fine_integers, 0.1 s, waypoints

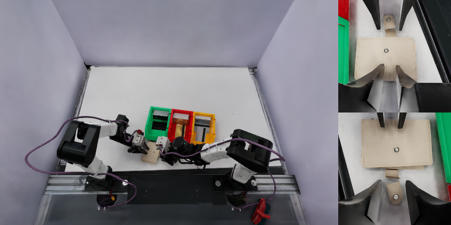R 136 37 19, 21 77 -60, 96 -26 -1, 37. L 157 126 40, -24 -87 -42, -97 24 4, 18. Camera -169 17 957, 52 -1 -86, 0 -100 1
13626,3726,1898,-19147,-14579,-9482,3747,15703,12637,3958,13167,-16385,7885,1828

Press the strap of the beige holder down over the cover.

13287,1986,2405,-19010,-14551,-9523,3834,16232,12653,3408,12912,-16718,8219,1892
